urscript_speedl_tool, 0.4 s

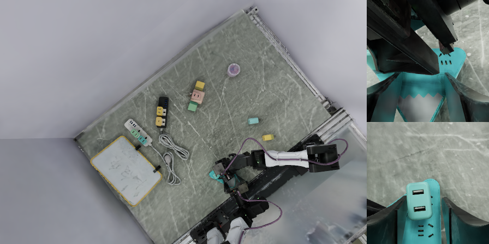R 164 1282 -149, -74 50 -46, -44 15 88, 47. L 223 1290 -164, -39 28 88, 92 2 40, 57. Camera 1347, 0 100 8, 100 0 0

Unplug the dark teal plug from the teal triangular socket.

speedl(in_tool([0.000, -0.003, 0.000, 0.02, 0.00, -0.01]), a=5) # right
rq_move(222) # right
speedl(in_tool([0.000, 0.000, 0.000, 0.00, 0.00, 0.00]), a=5) # left
rq_move(94) # left
